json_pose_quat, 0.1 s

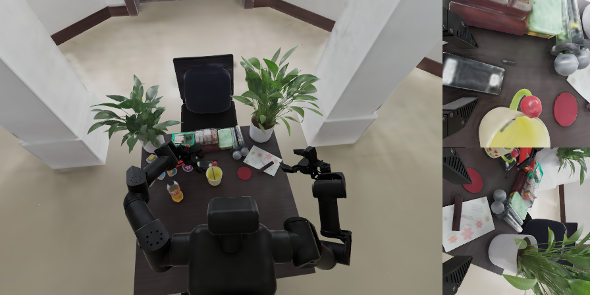R 478 -332 217, 63 52 -58, 63 -77 0, 108. L 553 121 23, 12 -49 -86, -99 -12 -7, 82. Camera -106 32 1323, 51 -2 -86, -4 -100 0
{"right": {"position": [0.478, -0.332, 0.217], "rotation": [0.154, -0.837, -0.298, -0.432], "gripper": 0.108}, "left": {"position": [0.553, 0.121, 0.023], "rotation": [0.145, 0.718, -0.646, 0.218], "gripper": 0.082}}

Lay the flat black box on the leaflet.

{"left": {"position": [0.552, 0.122, 0.018], "rotation": [0.146, 0.718, -0.646, 0.214], "gripper": 0.042}}
